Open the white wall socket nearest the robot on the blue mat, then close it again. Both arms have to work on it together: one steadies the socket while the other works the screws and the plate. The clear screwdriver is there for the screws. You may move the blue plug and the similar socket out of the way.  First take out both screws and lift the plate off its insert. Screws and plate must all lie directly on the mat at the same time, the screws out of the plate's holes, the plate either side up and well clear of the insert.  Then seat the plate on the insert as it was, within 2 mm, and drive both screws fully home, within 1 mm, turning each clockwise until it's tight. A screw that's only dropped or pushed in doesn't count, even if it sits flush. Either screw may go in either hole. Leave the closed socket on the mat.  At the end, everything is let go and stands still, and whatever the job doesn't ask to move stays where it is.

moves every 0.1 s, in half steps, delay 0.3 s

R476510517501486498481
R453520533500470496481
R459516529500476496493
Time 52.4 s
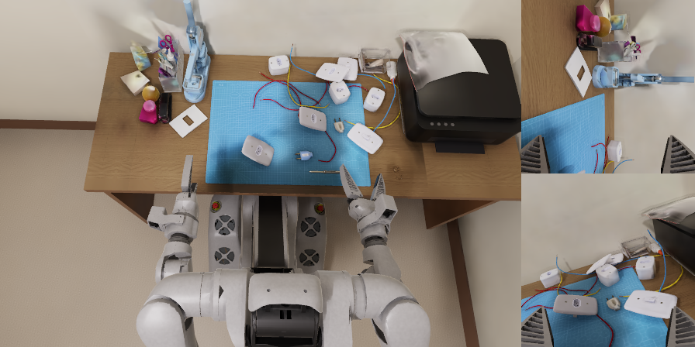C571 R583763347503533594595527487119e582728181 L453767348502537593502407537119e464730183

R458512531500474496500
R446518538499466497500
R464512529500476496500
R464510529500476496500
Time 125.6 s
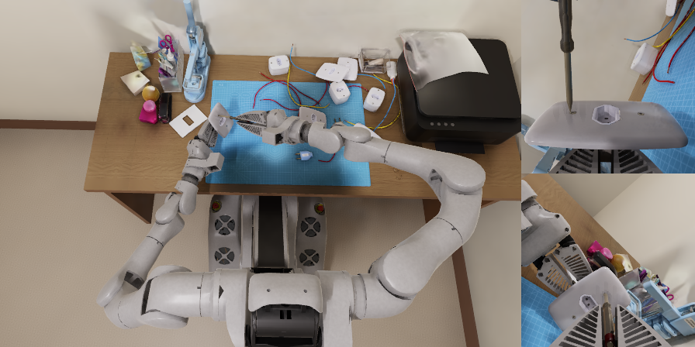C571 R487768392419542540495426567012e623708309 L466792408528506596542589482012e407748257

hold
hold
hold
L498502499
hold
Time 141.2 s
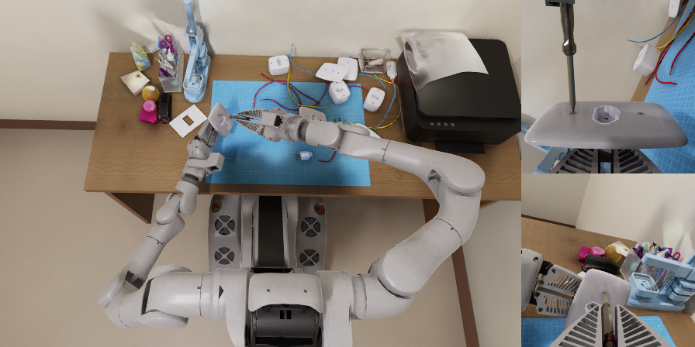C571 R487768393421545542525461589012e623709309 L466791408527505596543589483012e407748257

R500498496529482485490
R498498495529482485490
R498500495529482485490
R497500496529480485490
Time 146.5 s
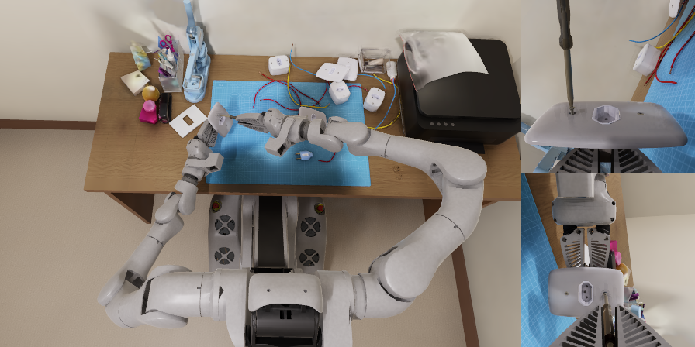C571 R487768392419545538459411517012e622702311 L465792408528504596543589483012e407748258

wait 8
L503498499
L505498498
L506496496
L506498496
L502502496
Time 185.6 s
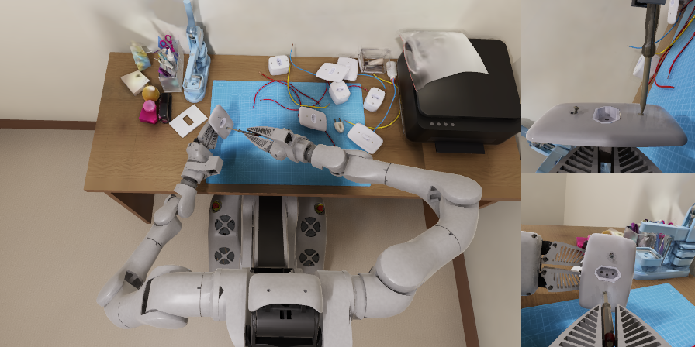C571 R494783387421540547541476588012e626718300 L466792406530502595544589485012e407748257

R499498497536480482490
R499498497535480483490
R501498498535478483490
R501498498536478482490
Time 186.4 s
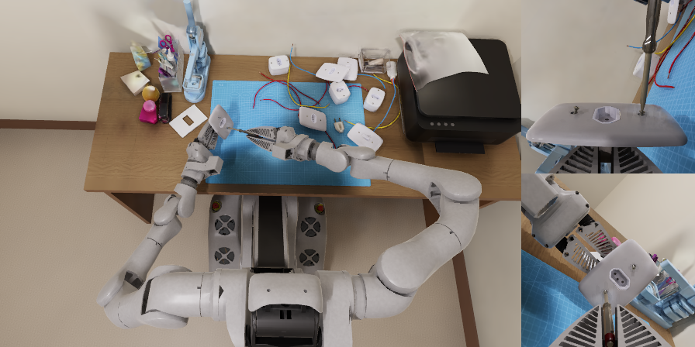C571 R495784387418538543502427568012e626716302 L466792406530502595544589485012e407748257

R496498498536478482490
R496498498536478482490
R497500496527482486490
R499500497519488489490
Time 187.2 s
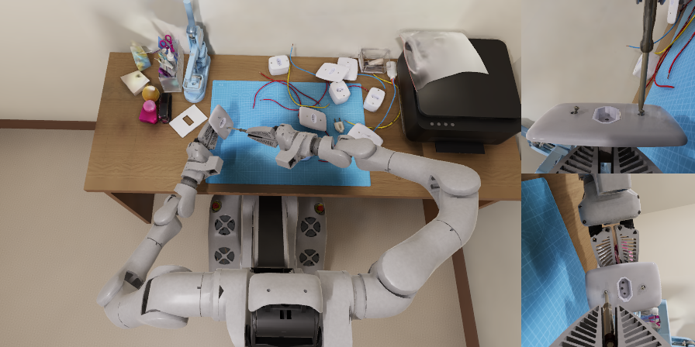C571 R495784388416539538471409529012e625713304 L466792406530502595544589485012e407748257

R497500496459524520490
R499500497471518515490
R499500497485508508490
hold
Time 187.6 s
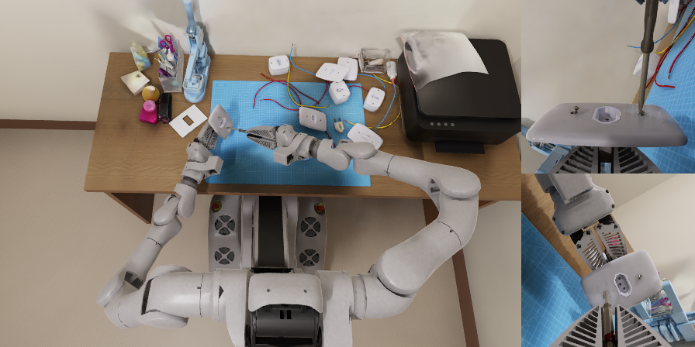C571 R495784387417537540489417555012e626715303 L466792406530501595544589485012e407748257

hold
hold
hold
hold
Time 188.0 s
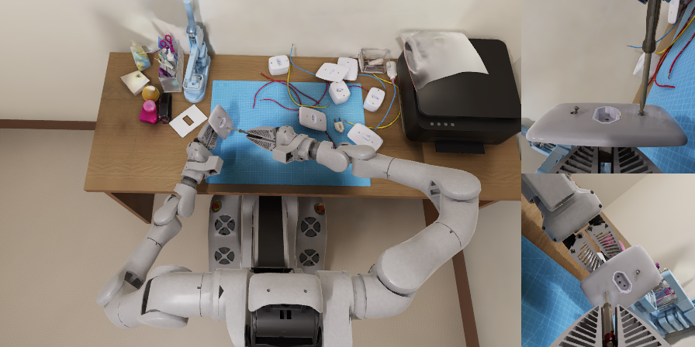C571 R495784387417537541496422563012e626716302 L466792406530501595544589485012e407748257

L500502500
L497504501
L495504502
L496502503
L498500504
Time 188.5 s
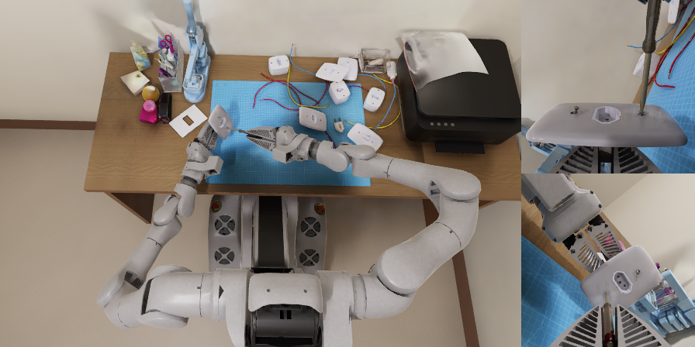C571 R495784387417537541496423563012e626716302 L466792406530502595544589485012e407748257

hold
hold
L503498499
hold
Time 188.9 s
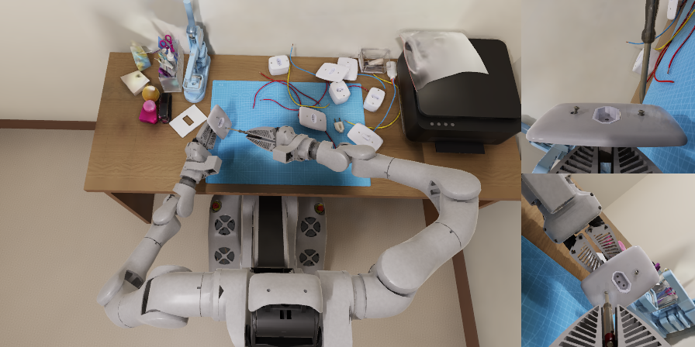C571 R495784387417537541496423563012e626716302 L465793407529502596543589485012e407748258

hold
hold
hold
hold
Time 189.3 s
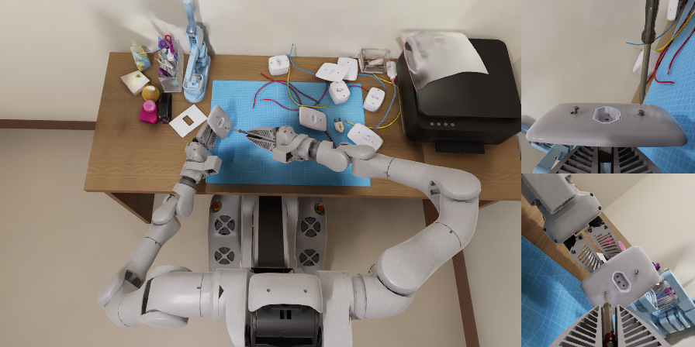C571 R495784387417537541496423563012e626716302 L465793407530502595543589485012e407748258

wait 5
R517490493494510508490
R535482483487518518490
R554496462478526527490
R562506445474532536490
R561532420471534542490
R558550403470534543490
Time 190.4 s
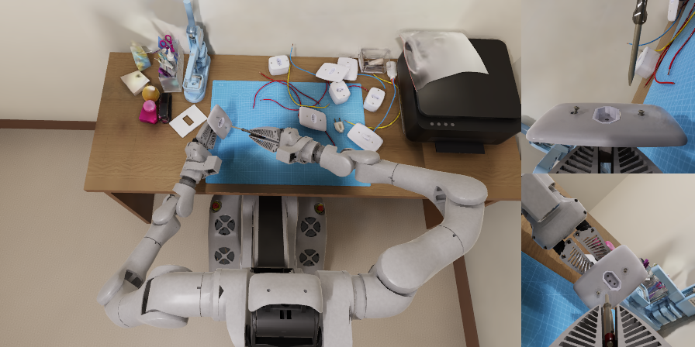C571 R497781386417533545506425566012e629716298 L465793407530502595544589485012e407748258

R552558396468532549490 L499502497494504490490
R549556399468530553490 L496502494486506482490
R540554413469526550490 L494504490483508481490
R526546424474520545490 L499508488483508481490
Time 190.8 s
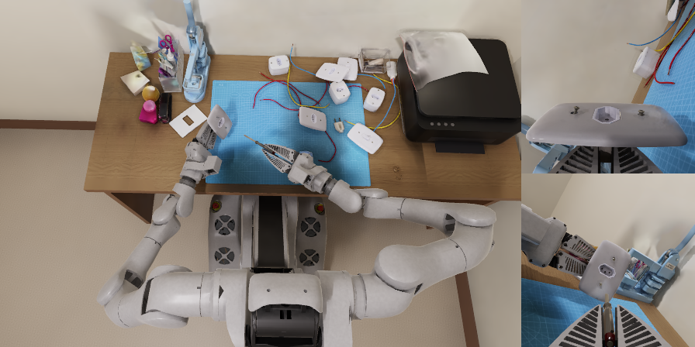C571 R510783371423516562547449572012e635722281 L465793407530502595545588484012e407748258

R519544438479516539490 L499508488483508481490
R514546447483512532490 L499506488483508481490
R506560461490508522490 L497506488485508481490
R499576471493504514490 L499506488483508481490
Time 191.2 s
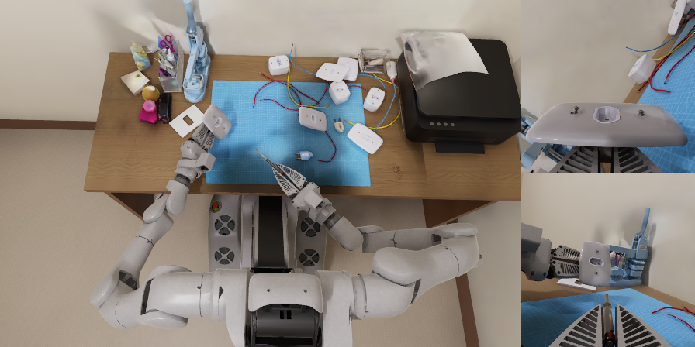C571 R519791357433503574572483567012e632733272 L463793405535508593557578472012e404745257

R493570477497500507490 L496508489482508482490
R492556485e465546472 L496506489482508482490
R493538492e476532471 L497506492489504490490
R495538482 L498506495
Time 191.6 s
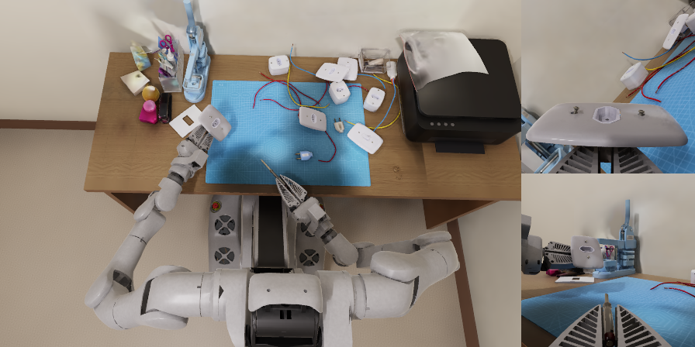C571 R521803352437498578578497563012e625744269 L463794404542513590566564460012e402742257

R496524489 L502506496
R495514496 L502504496
R495506496 L502504496
R495502496e499504488 L502504496
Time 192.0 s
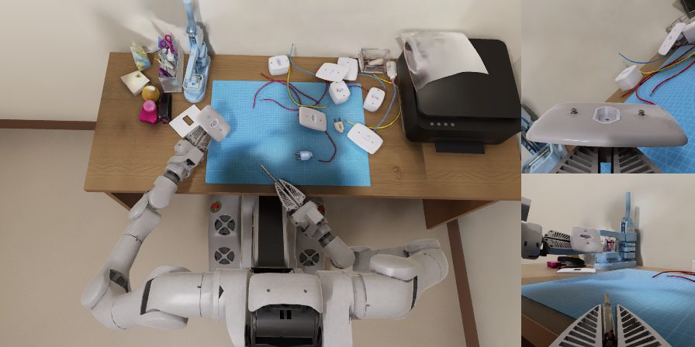C571 R521810351437498578578498563012e620750265 L462794403544516588568557455012e400740257

R495500496e501502489
R498508490
R496506494
R498504495
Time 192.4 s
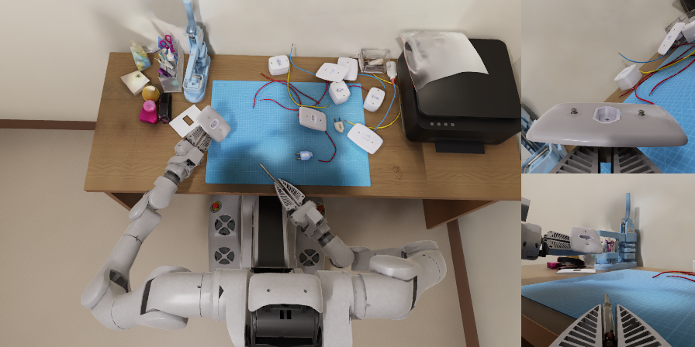C571 R521810352437497578578498563012e619752265 L462794403545516588568557455012e400740256

R498504495
R497502496
R497502496
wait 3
R500500500500500500519
R500500500500500500519
R500500500500500500516
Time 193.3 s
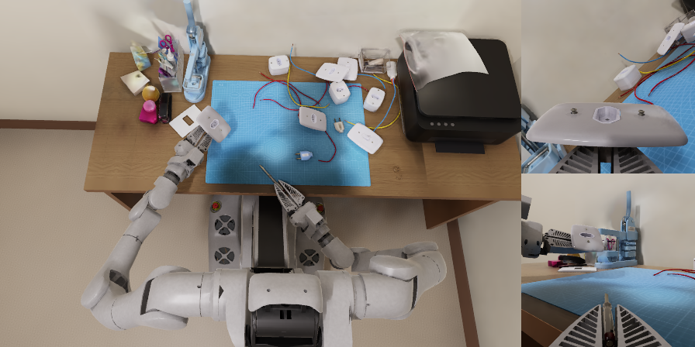C571 R521811351437498578578498563012e619752264 L462794402545516588568557455012e400740256

hold
hold
hold
hold
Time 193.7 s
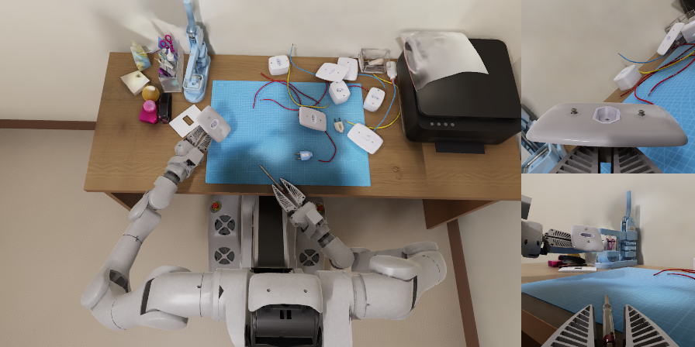C571 R521811351437498578578498563029e619752264 L462794402545516588568557455012e400740256

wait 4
R502478496500500500540
R503454495498500499540
R492424512495498496540
R481406526491494491534
R471422546488494488522
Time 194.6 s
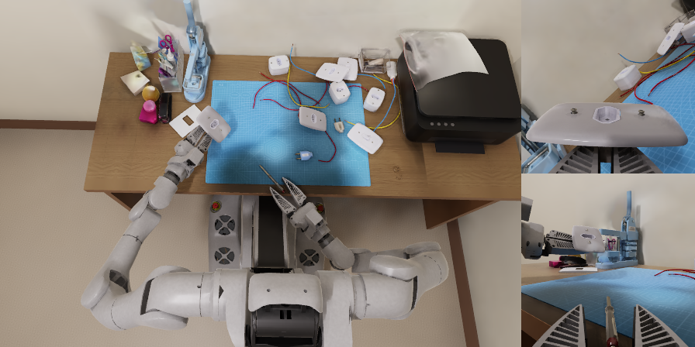C571 R520809350437499578578499563057e621749264 L462794402545516588568557455012e400740256

R464446556489492486508
R455458556489492486500
R473470538493496492500
R470472534493494492500
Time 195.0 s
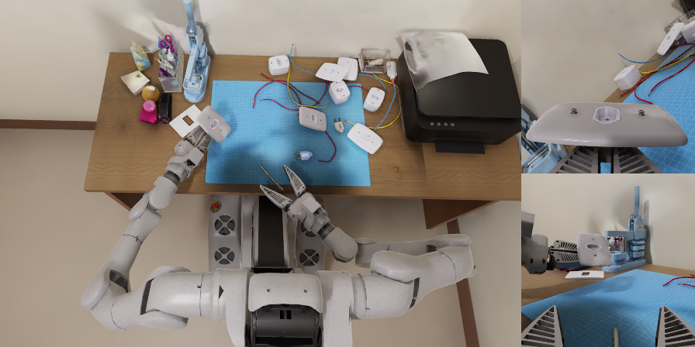C571 R515796354434510574575500567098e632736267 L462794402545516588568557455012e400740256

R459478544488492488500
R450464554486490487500
R466466539495494493500
R464466538495494491500
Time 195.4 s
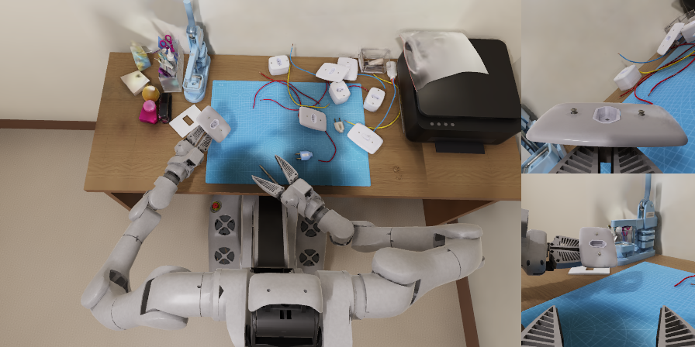C571 R507793361432523569571501570099e634730273 L462794402545516588568557455012e400740256

R454474545488492488500
R443458555488488488500
R462468537495492493500
R464468538495494491500
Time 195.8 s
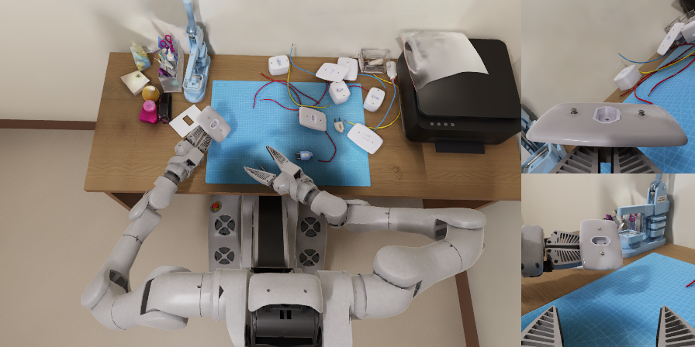C571 R500790368431535563568502573099e632726282 L462794402545516588568557455012e400740256

R454474545486492487500
R443460555488488488500
R462468537495492493500
R465472536495494491500
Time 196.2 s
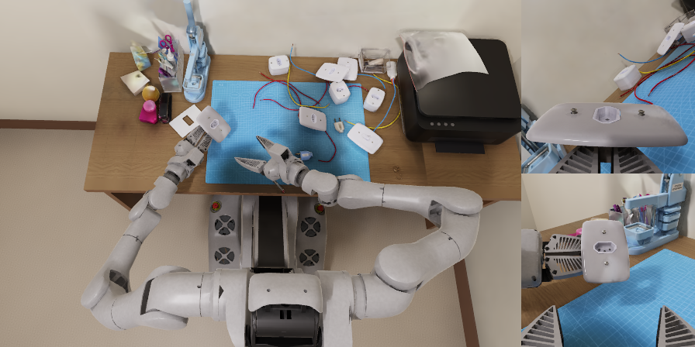C571 R493787374431544557565504576099e629723293 L462794402545516588568557455012e400740256

R455474543488492488500
R450464549490492489500
R462470537495494493500
R466480528496494494500
